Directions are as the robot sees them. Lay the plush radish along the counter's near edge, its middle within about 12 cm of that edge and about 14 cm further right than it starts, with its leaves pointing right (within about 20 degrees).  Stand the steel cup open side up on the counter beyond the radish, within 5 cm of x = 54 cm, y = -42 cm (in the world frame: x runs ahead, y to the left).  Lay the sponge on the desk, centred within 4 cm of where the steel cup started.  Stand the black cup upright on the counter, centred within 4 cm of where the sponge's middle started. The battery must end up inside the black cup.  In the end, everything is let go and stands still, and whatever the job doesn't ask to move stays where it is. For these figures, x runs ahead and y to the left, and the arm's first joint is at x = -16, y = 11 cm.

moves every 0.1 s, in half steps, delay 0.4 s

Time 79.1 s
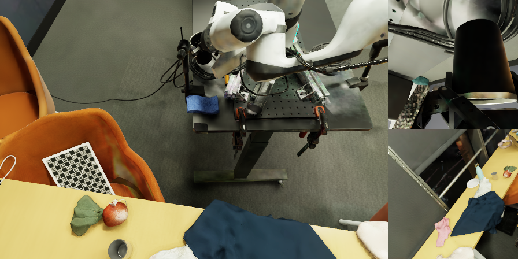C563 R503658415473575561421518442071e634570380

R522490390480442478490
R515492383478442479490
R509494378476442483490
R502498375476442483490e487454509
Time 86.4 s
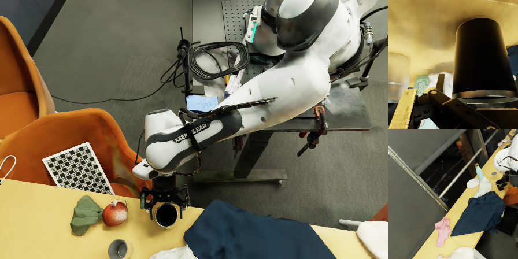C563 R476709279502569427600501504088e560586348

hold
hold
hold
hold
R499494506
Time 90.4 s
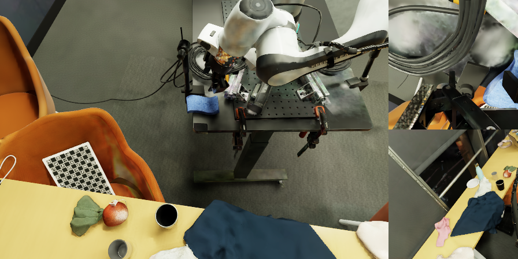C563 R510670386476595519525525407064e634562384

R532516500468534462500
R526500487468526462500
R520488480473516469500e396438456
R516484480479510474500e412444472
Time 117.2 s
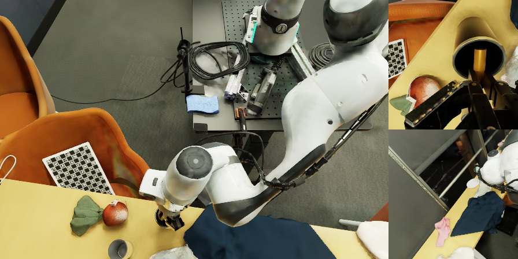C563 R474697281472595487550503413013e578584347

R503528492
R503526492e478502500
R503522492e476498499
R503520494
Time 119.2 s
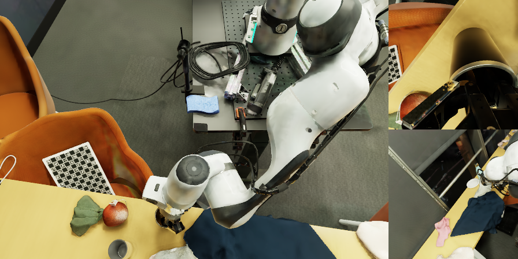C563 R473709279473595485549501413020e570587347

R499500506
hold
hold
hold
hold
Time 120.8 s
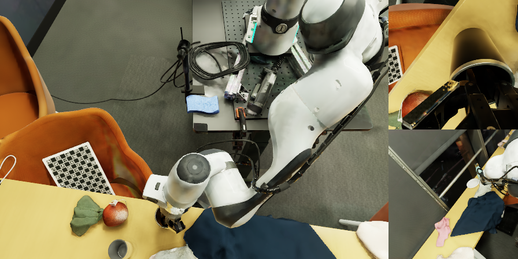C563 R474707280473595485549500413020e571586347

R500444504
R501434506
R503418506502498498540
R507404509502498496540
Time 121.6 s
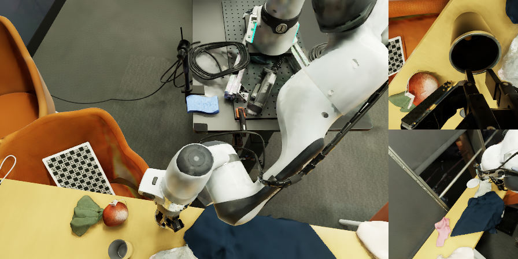C563 R473693279471594485549501413028e573575348

R509458511502500496526
R505474509502500496517
R503484506502500496507
R502490504
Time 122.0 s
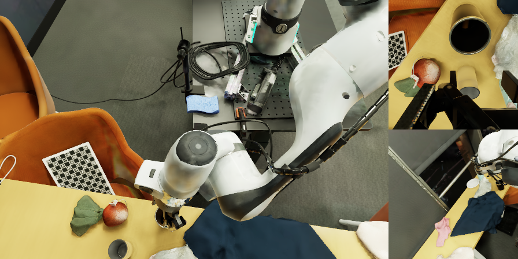C563 R474679279471594485549501413067e577566349

R500490500
R498490498
R498490498
R498490496
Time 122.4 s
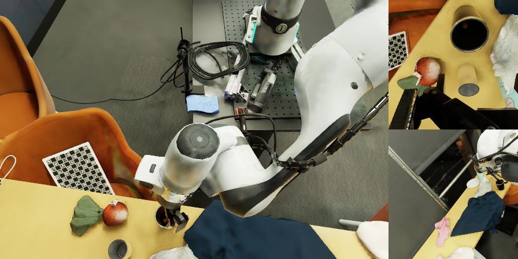C563 R475676281472595485549501413088e578562350

R498494496
R498498496
R498502496
R498502496
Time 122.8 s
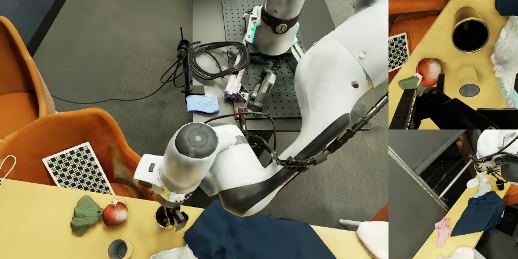C563 R475675281473595485549501413088e578562350

R498502496
R498502496
R498502498
R498504498
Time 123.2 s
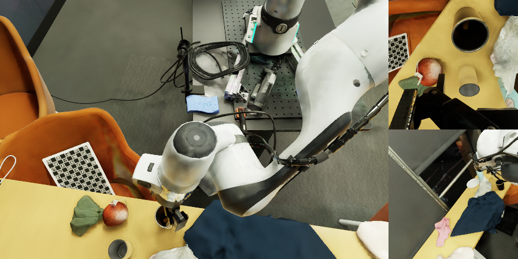C563 R475674281473595486549501413088e579562350

R498504500
R498504500
R498504500
R498504500
R498504500
R498504500
R498504500
R498502498
R498502498
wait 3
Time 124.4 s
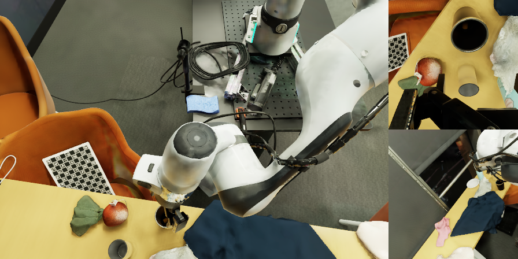C563 R475674281473595486549501413088e579562350

hold
hold
hold
hold
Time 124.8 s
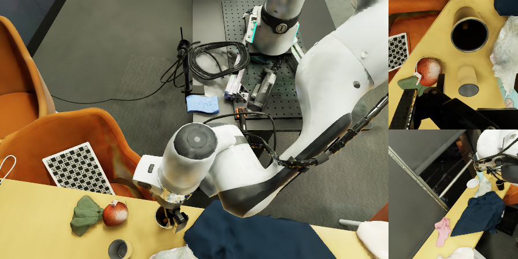C563 R475675281473595486550501413088e579563350

hold
hold
hold
hold
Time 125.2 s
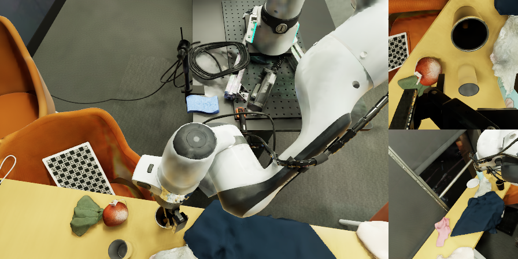C563 R475675281473595486550501413088e578563350

hold
hold
hold
hold
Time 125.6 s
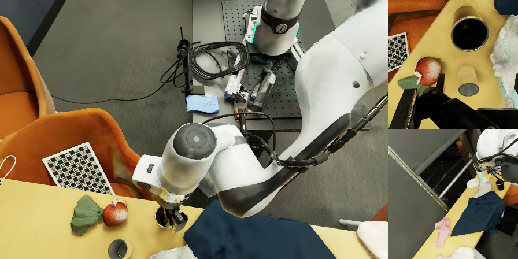C563 R475675281473595486550501413088e578563350

done
